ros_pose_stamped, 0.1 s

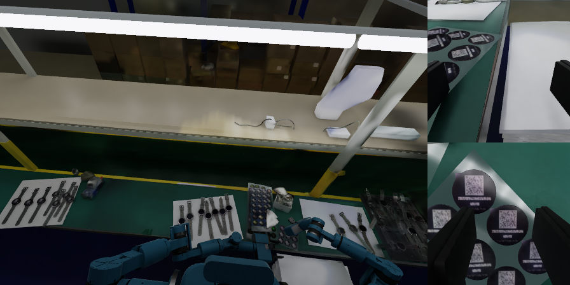R 464 -391 35, 26 14 -96, 50 -86 1, 38. L 345 -317 15, 10 -96 -27, -99 -10 -1, 72. Camera -73 59 1272, 70 5 -71, 9 -100 3
right_pose: {position: {x: 0.4642, y: -0.3907, z: 0.0351}, orientation: {x: -0.955, y: -0.258, z: -0.144, w: 0.034}}
right_gripper: {position: 0.0378}
left_pose: {position: {x: 0.3449, y: -0.3172, z: 0.0152}, orientation: {x: 0.590, y: -0.536, z: 0.450, w: 0.404}}
left_gripper: {position: 0.0720}

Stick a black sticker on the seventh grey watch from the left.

right_pose: {position: {x: 0.4656, y: -0.3910, z: 0.0253}, orientation: {x: -0.954, y: -0.261, z: -0.146, w: 0.034}}
left_pose: {position: {x: 0.3445, y: -0.3151, z: 0.0114}, orientation: {x: 0.592, y: -0.538, z: 0.445, w: 0.403}}
